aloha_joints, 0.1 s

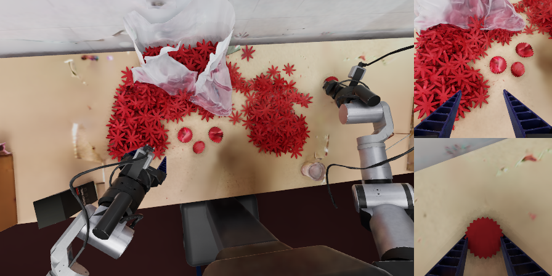R joints -31 -33 4 -56 -19 44 -64, 522 -469 18, 59 -26 -76, -41 -91 -1, 50. L joints 24 79 -3 -135 50 30 79, 313 260 160, 57 -38 -73, -56 -83 0, 70. Camera 318 168 892, 4 -11 -99, -10 -99 10
[0.423, 1.371, -0.055, -2.357, 0.877, 0.532, 1.375, 0.67, -0.549, -0.585, 0.063, -0.983, -0.334, 0.775, -1.115, 0.48]

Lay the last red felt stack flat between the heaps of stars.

[0.423, 1.371, -0.055, -2.357, 0.877, 0.532, 1.375, 0.68, -0.536, -0.593, 0.061, -1.035, -0.333, 0.814, -1.104, 0.08]
